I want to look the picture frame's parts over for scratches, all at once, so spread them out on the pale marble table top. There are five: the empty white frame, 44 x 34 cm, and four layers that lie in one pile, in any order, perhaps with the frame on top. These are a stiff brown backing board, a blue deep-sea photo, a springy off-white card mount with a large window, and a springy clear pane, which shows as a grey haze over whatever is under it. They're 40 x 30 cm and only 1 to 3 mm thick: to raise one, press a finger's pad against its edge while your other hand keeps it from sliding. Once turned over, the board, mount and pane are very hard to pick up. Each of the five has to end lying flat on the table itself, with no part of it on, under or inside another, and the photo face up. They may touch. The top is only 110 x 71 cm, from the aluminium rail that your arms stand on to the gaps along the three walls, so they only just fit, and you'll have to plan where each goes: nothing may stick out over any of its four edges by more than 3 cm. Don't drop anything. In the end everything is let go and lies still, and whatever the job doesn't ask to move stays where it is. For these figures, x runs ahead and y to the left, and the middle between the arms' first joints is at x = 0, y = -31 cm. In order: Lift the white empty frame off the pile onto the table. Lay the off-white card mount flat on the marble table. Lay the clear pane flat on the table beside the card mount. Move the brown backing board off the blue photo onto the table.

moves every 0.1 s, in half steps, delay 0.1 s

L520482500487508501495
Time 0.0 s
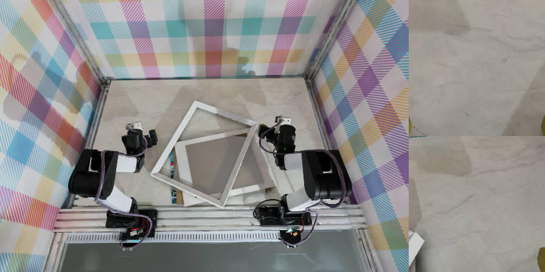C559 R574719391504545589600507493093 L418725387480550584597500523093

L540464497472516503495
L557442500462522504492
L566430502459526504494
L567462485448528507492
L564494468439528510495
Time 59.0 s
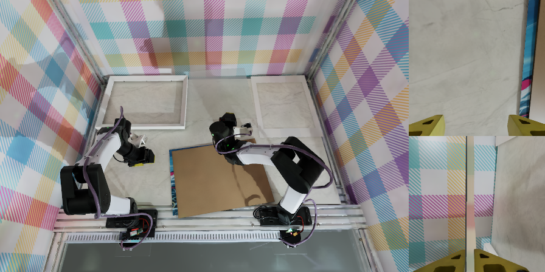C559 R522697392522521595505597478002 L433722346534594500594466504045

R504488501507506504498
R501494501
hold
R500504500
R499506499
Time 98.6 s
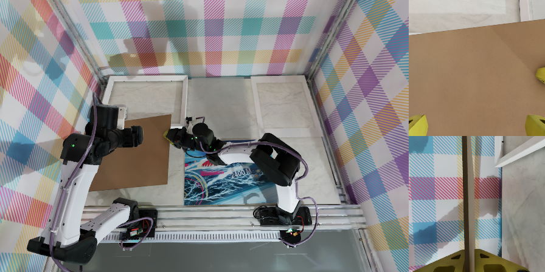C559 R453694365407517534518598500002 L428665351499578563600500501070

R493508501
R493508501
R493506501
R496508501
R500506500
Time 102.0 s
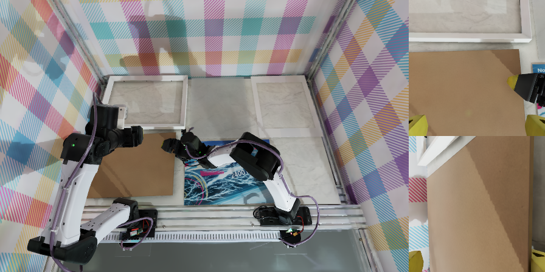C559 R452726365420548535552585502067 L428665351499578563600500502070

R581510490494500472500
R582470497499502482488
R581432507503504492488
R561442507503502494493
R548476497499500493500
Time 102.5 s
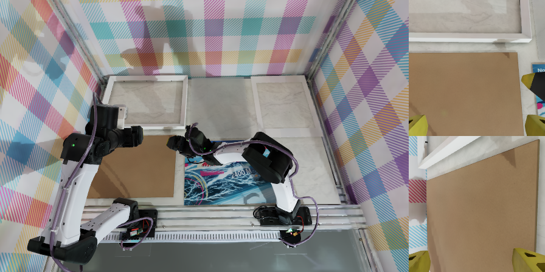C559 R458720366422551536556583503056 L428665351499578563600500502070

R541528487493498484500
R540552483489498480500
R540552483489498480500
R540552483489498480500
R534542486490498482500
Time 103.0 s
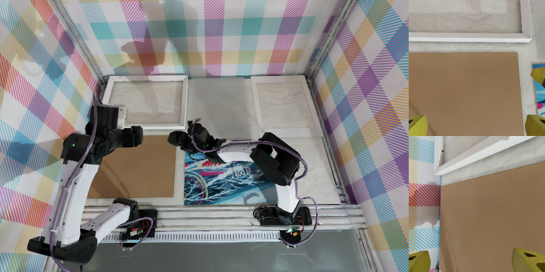C559 R460713367421548539554584505056 L428665351499578563600500502070

R521520490494498489500
R508500494
R503492497
R501494499
hold
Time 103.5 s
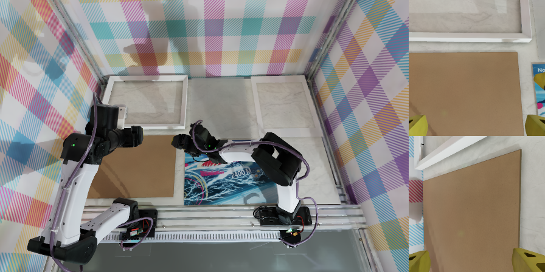C559 R464717366424554536559580503056 L428665351499578563600500502070

hold
hold
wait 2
R534488494494498494500
R569476485487494487500
R593450486487494487507
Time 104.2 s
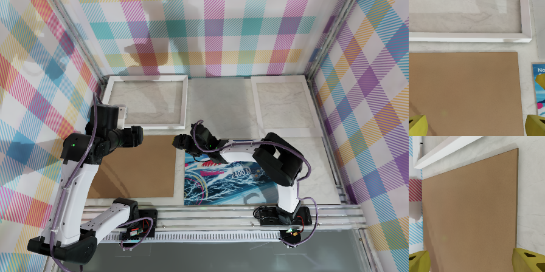C559 R465717365425555536560580503056 L428665351499578563600500502070

R593430489490494490507
R585424495496494496508
R581428496497494497500
R568440500497496497500
R555446502499498499500
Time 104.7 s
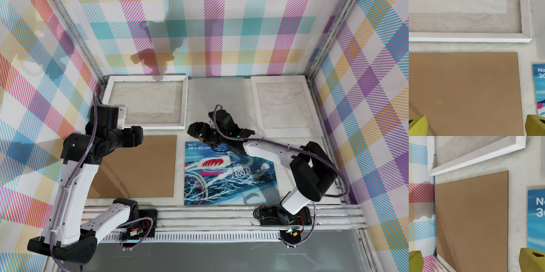C559 R484697368425555536560580502066 L428665351499578563600500502070

R533458501499498501500
R518460504501498504500
R506468506
R497472506
R492478503
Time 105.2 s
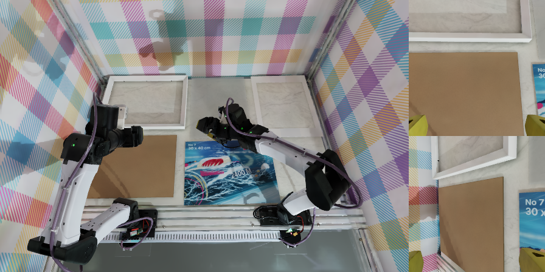C559 R492692368425555537559580501066 L428665351499578563600500502070

R490478504
R490476504
R490476504
R492480506
R494488503
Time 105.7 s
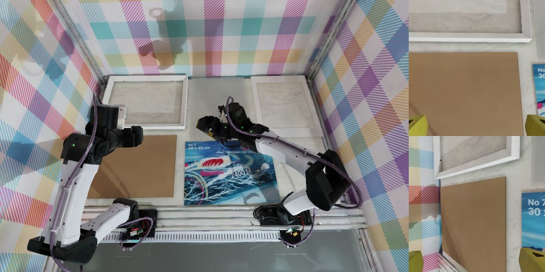C559 R492690369424554537559581502066 L428665351499578563600500502070

R497498500
hold
hold
hold
hold
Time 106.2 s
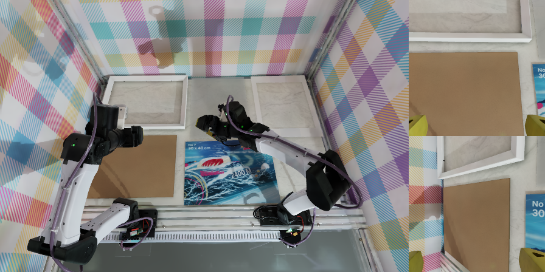C559 R491689369424553537558581503066 L428665351499578563600500502070

hold
hold
hold
hold
hold
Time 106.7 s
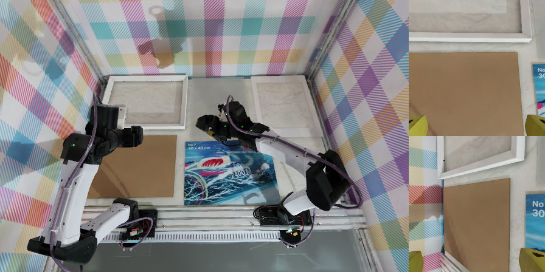C559 R491689369424553537558581503066 L428665351499578563600500502070

hold
hold
hold
hold
hold
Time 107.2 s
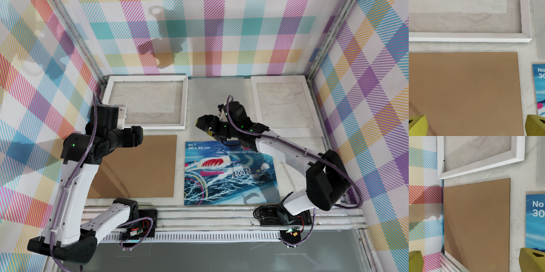C559 R491689369424553537558581503066 L428665351499578563600500502070

done
